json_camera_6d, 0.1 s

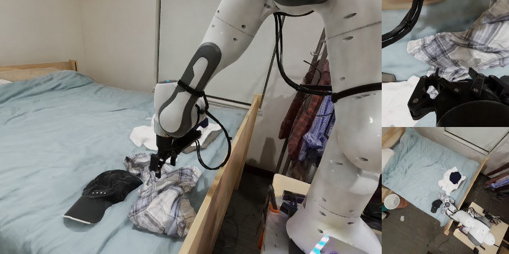R -96 171 763, -7 91 40, -51 32 -80, 88. Camera 661, 9 -91 -41
{"arm": {"position": [-0.096, 0.171, 0.763], "rotation": [0.858, 0.262, -0.441, -0.508, 0.315, -0.802], "gripper": 0.088}}

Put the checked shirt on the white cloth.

{"arm": {"position": [-0.110, 0.198, 0.786], "rotation": [0.855, 0.278, -0.438, -0.512, 0.315, -0.799], "gripper": 0.084}}
